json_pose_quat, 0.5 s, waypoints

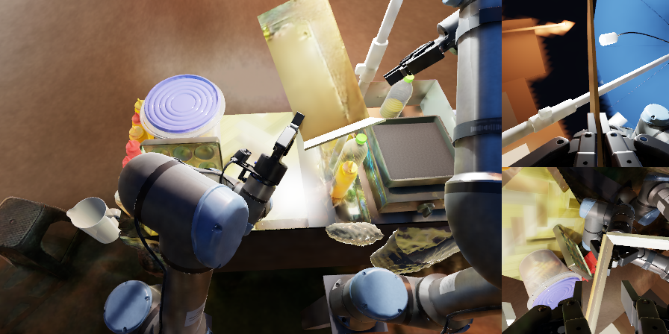R 390 -323 528, -15 75 -64, -75 34 57, 38. L 367 -131 436, 63 -52 58, -55 22 80, 5. Camera -85 -7 984, 51 0 -86, -5 -100 -2
{"right": {"position": [0.390, -0.323, 0.528], "rotation": [0.112, -0.405, 0.811, 0.407], "gripper": 0.038}, "left": {"position": [0.367, -0.131, 0.436], "rotation": [0.765, 0.433, 0.158, 0.451], "gripper": 0.005}}

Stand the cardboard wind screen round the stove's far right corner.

{"right": {"position": [0.391, -0.312, 0.534], "rotation": [0.062, -0.321, 0.828, 0.455]}, "left": {"position": [0.360, -0.151, 0.428], "rotation": [0.813, 0.349, 0.170, 0.434], "gripper": 0.000}}
